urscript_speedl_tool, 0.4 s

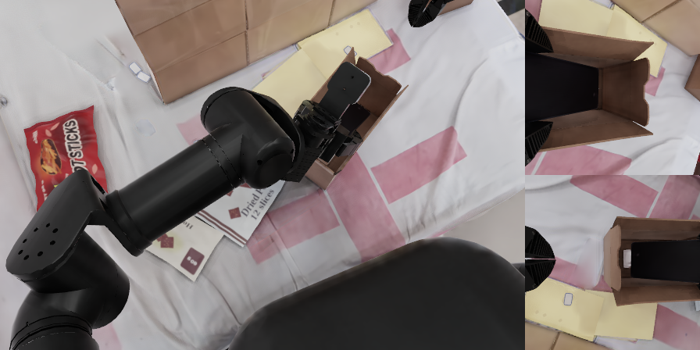R 283 740 472, -16 97 -20, -78 0 63, 0. L 134 804 294, 35 82 45, 78 0 -62, 73. Camera 976, 0 97 24, 100 0 0

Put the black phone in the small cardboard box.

speedl(in_tool([0.000, 0.000, 0.000, 0.00, 0.00, 0.00]), a=5) # right
rq_move(255) # right
speedl(in_tool([-0.035, 0.000, 0.051, 0.00, 0.00, 0.00]), a=5) # left
rq_move(100) # left
